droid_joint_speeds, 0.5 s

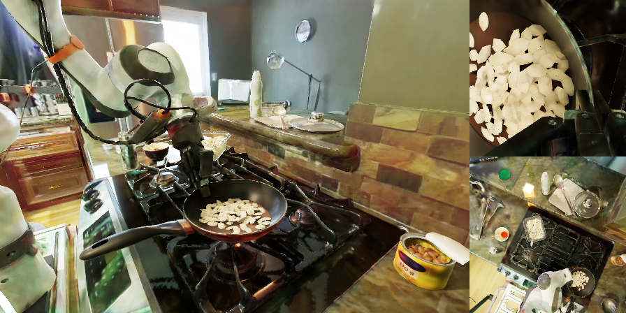R joints -19 -19 15 -157 -39 137 14, 383 -120 121, 4 -51 -86, -17 85 -51, 5. Camera 197 -540 373, 50 79 -35, 84 -54 -1

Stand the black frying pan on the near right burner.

[-0.04, 0.09, 0.00, -0.02, -0.10, 0.07, 0.12, 1.00]
